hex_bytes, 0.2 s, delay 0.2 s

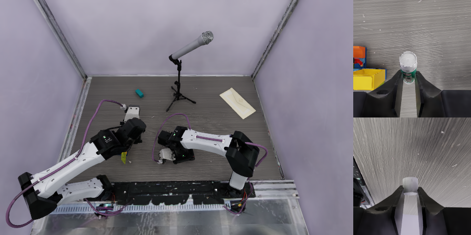R 91 883 296, 15 99 -1, -19 4 98, 19. L -165 750 364, 3 66 75, 100 0 -5, 19. Camera 951, 2 86 51, 100 -2 0

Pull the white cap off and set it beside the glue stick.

80D7E685D8107F27E1FFF7FD8B983A5D87BB508FFF
